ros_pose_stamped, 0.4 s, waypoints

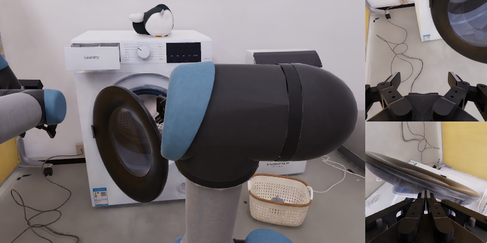R 482 -53 632, 59 51 -62, 25 62 74, 1. L 431 322 623, 49 -9 -86, -18 -98 0, 85. Camera -414 0 991, 91 -13 -38, -14 -99 0
right_pose: {position: {x: 0.4822, y: -0.0531, z: 0.6322}, orientation: {x: 0.242, y: 0.868, z: 0.360, w: 0.242}}
right_gripper: {position: 0.0012}
left_pose: {position: {x: 0.4306, y: 0.3221, z: 0.6227}, orientation: {x: 0.962, y: -0.085, z: 0.259, w: 0.021}}
left_gripper: {position: 0.0849}

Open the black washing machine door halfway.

right_pose: {position: {x: 0.4744, y: -0.0460, z: 0.6326}, orientation: {x: 0.245, y: 0.866, z: 0.360, w: 0.247}}
right_gripper: {position: 0.0004}
left_pose: {position: {x: 0.4307, y: 0.3222, z: 0.6229}, orientation: {x: 0.962, y: -0.086, z: 0.259, w: 0.021}}
